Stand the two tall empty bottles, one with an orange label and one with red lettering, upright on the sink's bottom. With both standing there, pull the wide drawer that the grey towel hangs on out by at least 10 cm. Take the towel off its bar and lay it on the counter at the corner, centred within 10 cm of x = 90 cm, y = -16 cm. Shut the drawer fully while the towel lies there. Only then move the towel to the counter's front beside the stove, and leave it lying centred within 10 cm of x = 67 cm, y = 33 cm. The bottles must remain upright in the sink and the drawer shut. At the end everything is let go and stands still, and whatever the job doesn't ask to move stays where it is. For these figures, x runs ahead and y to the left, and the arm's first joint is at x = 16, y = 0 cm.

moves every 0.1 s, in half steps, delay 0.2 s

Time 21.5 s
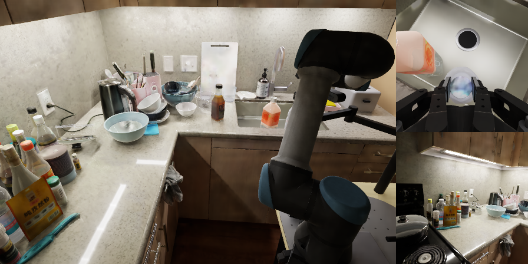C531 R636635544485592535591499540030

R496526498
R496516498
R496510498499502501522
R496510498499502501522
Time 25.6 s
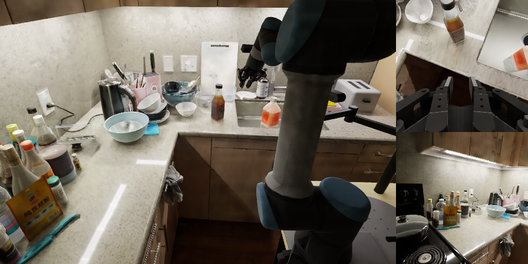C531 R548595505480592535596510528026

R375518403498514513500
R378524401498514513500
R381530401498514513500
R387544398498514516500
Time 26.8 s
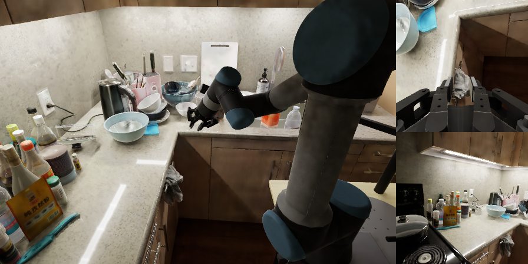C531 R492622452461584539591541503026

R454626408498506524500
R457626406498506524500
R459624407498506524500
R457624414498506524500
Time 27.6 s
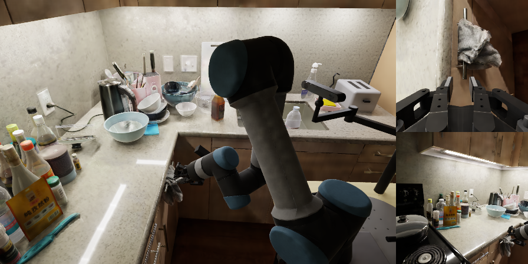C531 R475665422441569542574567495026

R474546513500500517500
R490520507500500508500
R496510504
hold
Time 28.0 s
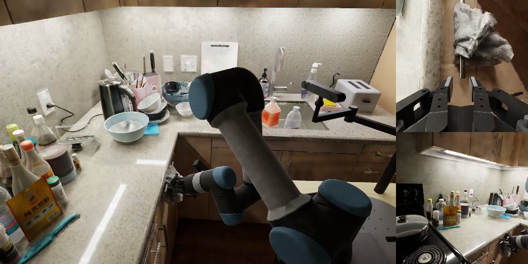C531 R469676424432560543565576495026

hold
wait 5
R494506503500500506500
R490510507501500513500
R478524515502500528500
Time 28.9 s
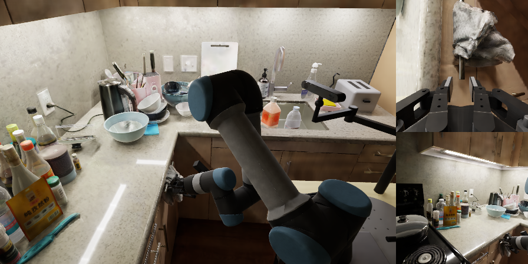C531 R469677424432559543564577495026

R470534520503500538500
R467534520503500541500
R473526518503500538500
R477516514502500534500
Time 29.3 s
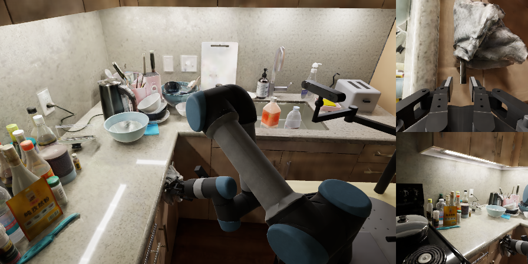C531 R465681427422546544549587496026

R477512514502500534500
R481508509502500526500
R486506508501500521500
R493504504501500510500
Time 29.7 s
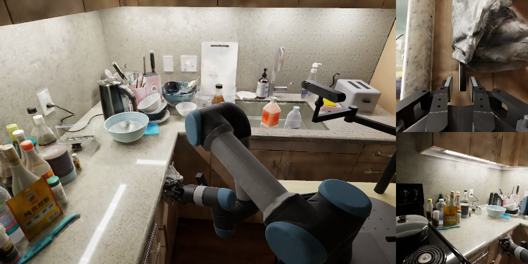C531 R460684430414527544529596498026

hold
hold
hold
R500500500500500500474
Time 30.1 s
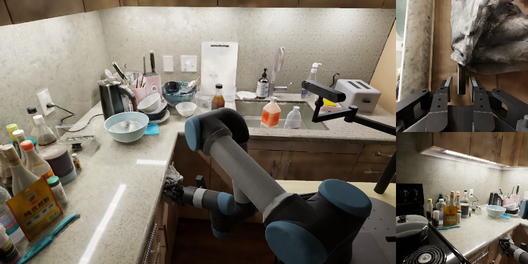C531 R459685430413521544522597499026

R500500500500500500474
R500500500500500500475
R503502500500500500489
R501502499500500500488
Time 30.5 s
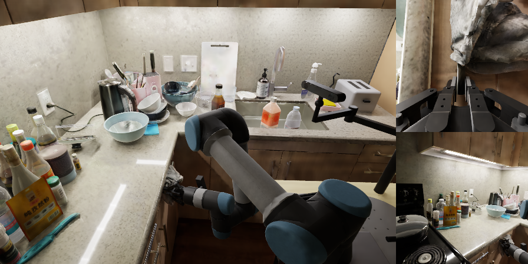C531 R459685430413521544522597499012

R501502499499500499488
hold
hold
hold
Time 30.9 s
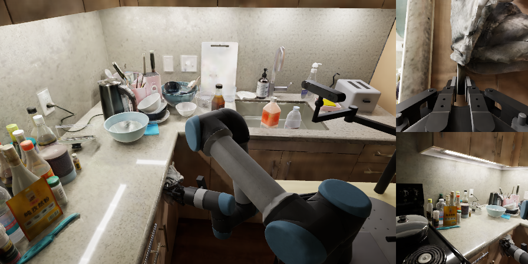C531 R460685430413521545522597499012

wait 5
R504502499499500493490
R511502497499500487490
R518502496498500477490
R523502498496500473490
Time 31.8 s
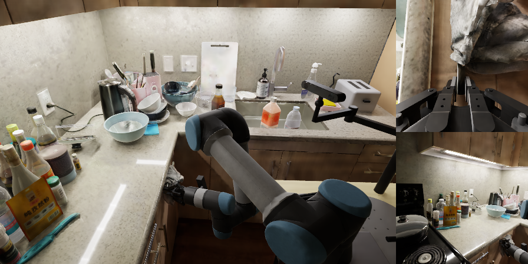C531 R460685430413522545524597499012

R524504496497500470490
R527504496496500473490
R527504496498500472490
R530504497497500470490
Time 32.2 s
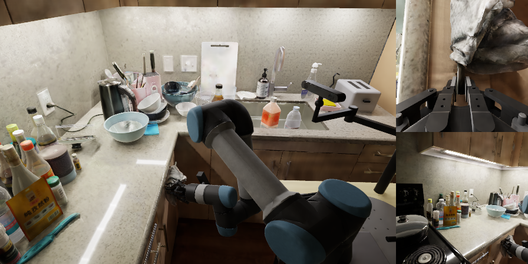C531 R464685430418536544539592497012

R531504498495500469490
R534504495497500470490
R538504497497500470490
R543504495497502470490
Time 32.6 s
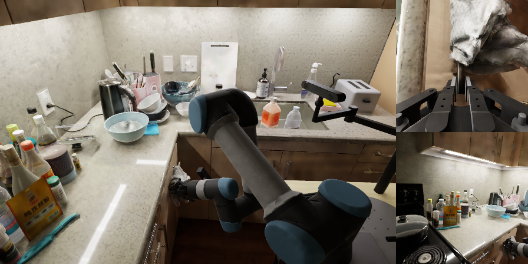C531 R469685430425551543555584496012

R554504496495502469490
R564504495497502470490
R572504495497500470490
R574504493497500470490
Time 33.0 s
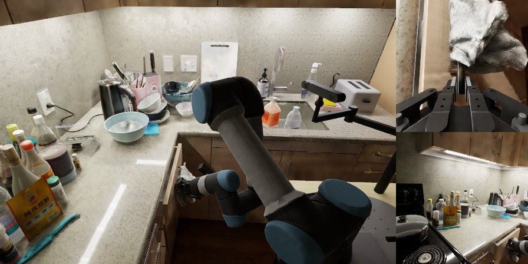C531 R477685429436564543569572495012

R564504495498500474490
R554504496498500480490
R530504497497502489490
R516504499497502494490
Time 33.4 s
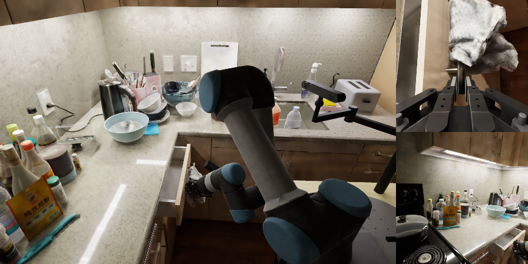C531 R488685428447574542579561495012

R506504500
R504504499
R504504499
R503504500
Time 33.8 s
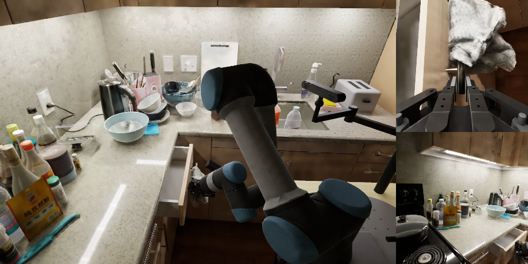C531 R491685428449575542581558494012

R503504500
R503504500
R503504500
R503504500
R503504500
R503504500
R503504500
R503504500499500499514
R503504500499500499514
R503504500499500499514
R503502500499500499506
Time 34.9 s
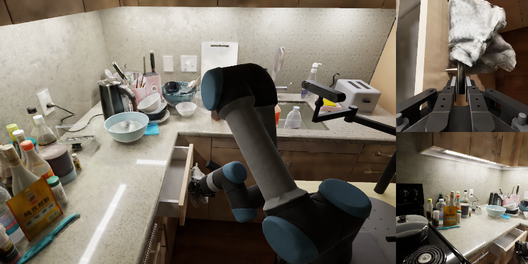C531 R491686428449575542581558494016

hold
hold
hold
hold
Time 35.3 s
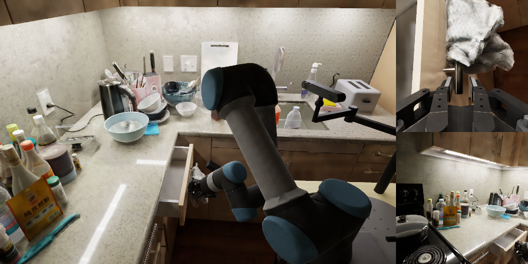C531 R491686428450576541582557493026

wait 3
R507488493
R513476488
R529456487499500499516
R536442491497498497516
R533446535489494491515
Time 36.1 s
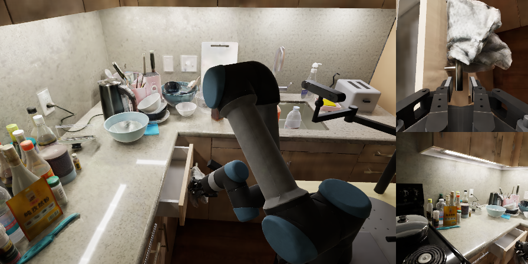C531 R493684426450576541582557493026

R522458576482490484500
R513472615476486481500
R508478622475486480500
R493508597482490487500
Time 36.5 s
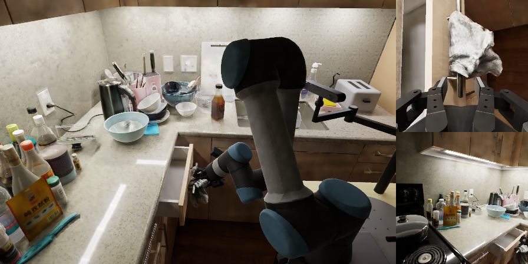C531 R498675434454583532586551492042

R481532567490494490500
R477550531
R480546519
R484538507
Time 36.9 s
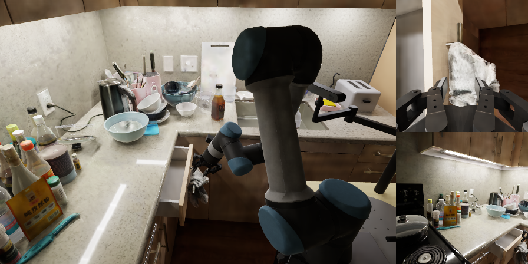C531 R497677450460589521590543493042

R484534507
R490520504
R493512501
R499502499499500501460
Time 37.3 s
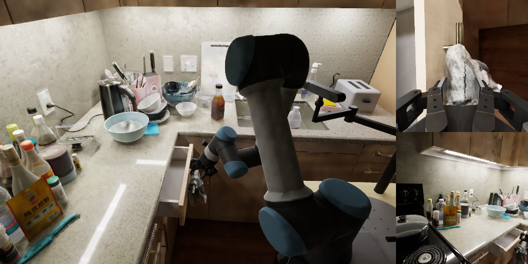C531 R494683452460589521590542493042

R499502499499500501460
R499502499500500500460
R499504499500500500473
R500504500499500499474
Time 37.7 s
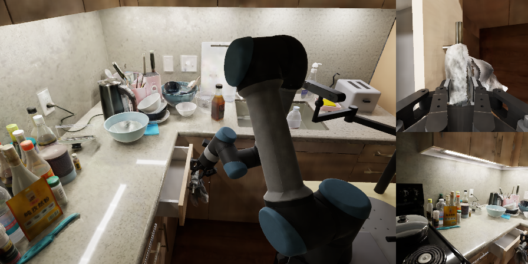C531 R494684452459589521590543493027

R500502500497500500475
R501502499499500499475
hold
hold
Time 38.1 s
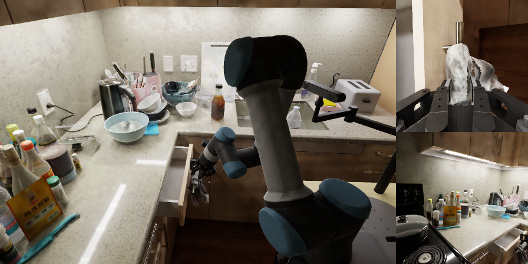C531 R494684452460589520590542493025

hold
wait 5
R500490500
R500478500
R500458500
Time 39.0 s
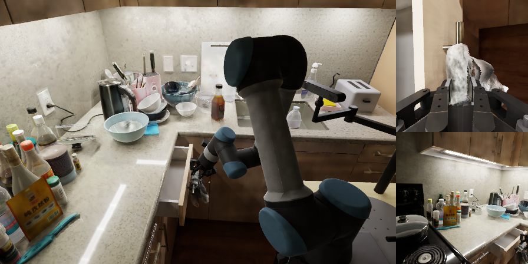C531 R494684452460589521590542493025

R499446501
R499422501501500501478
R499408501501500501485
R499388501501500501485
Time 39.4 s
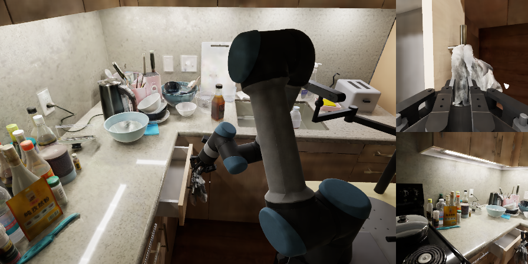C531 R494678451461590520591542492015

R497382503501500501486
R497376503501500501487
R497374503501500501487
R490370504501500501488
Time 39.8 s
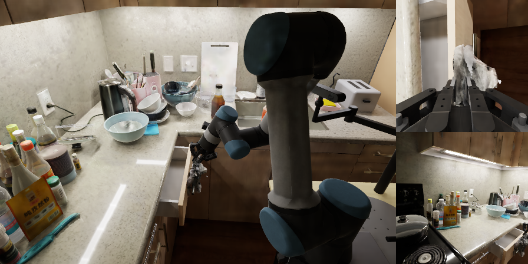C531 R494659451460590520591542492013

R480366505
R460362507504494499490
R449360510506490497490
R434390518509472489490
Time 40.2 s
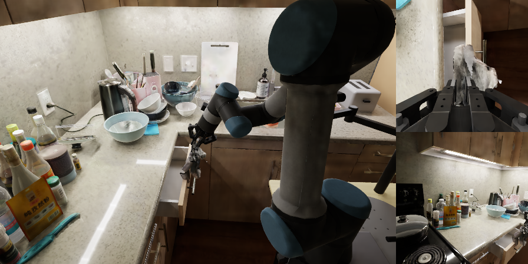C531 R492637452460590519591542492012

R429424524512458480490
R423468529515440472490
R421486533518432469490
R421498536516428468490
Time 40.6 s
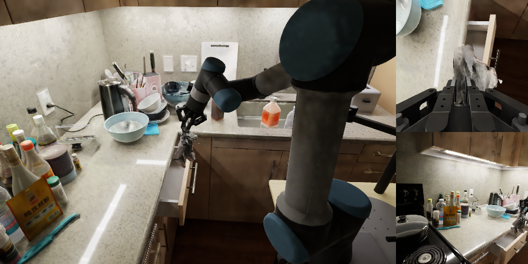C531 R481620455465592517593534512012

R421498536518428467490
R421500536516430468490
R421502536518428467490
R421502536516428468490
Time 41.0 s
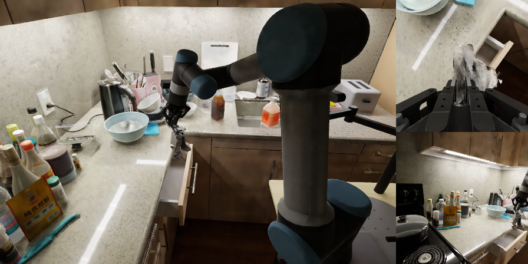C531 R467619461478597514583512554012

R420500535518428467490
R420502535516430468490
R421502533516430468490
R430524525513438471490
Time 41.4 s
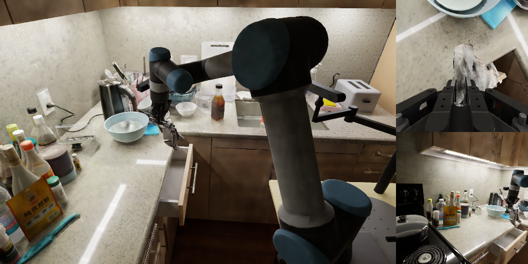C531 R453620468491598517552490585012

R439546517512444475490
R459584498509464483490
R474606484506478492490
R488616473503494497490
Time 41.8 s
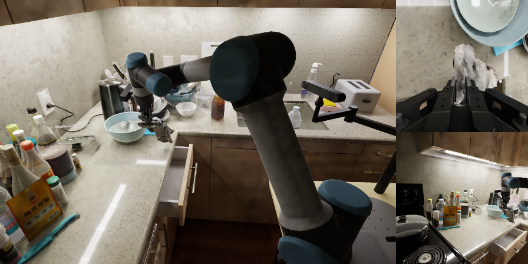C531 R442625472501597524514476596012

R492612472
R496588473
R496570476
R498546480
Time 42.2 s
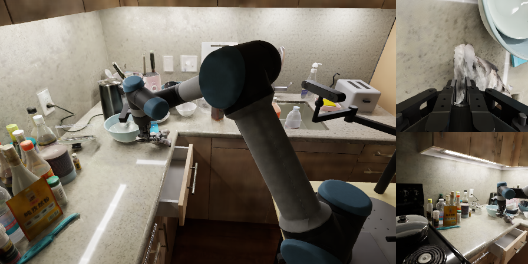C531 R439645468502597526508474596012

R498540483
R497522489
R497512494
R499504496500500500524
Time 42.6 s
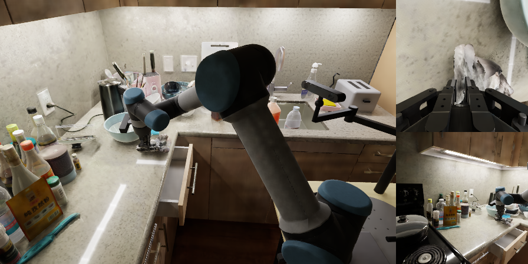C531 R439653464502597526508474596012

R500504497500500500525
R500504497500500500525
R500502500500500500515
hold
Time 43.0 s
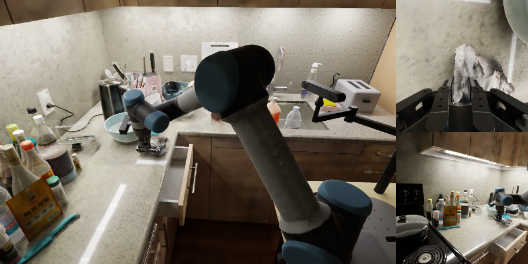C531 R439654464502597526508474596028

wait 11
R499486496
R499474493
R503442483
R508420476499500501500
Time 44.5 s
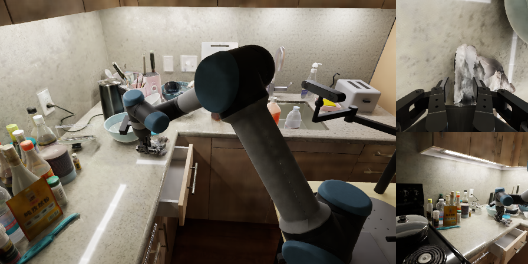C531 R439653464502597526508474596036

R543424467494498511464
R575448462490498518464
R617478458485496528465
R633490457484496532481
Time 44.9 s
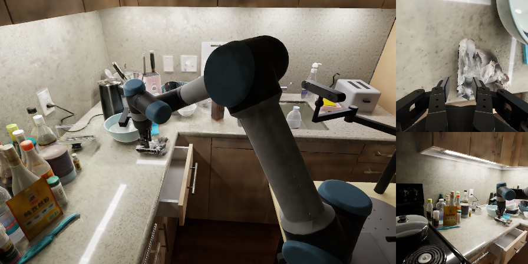C531 R443643459499597523508477597027

R648502456484496535500
R647502457484496535500
R641520460485496534500
R638536463485496534500
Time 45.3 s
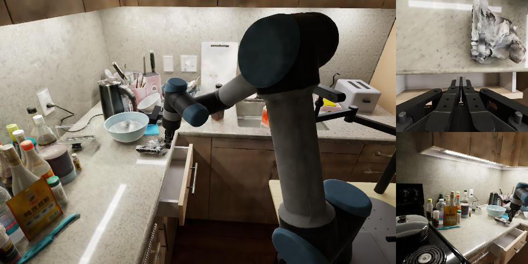C531 R467642451480597513509489599001

R624570471489496532499
R612590479494498531499
R588618488499498528499
R575630492501500527499
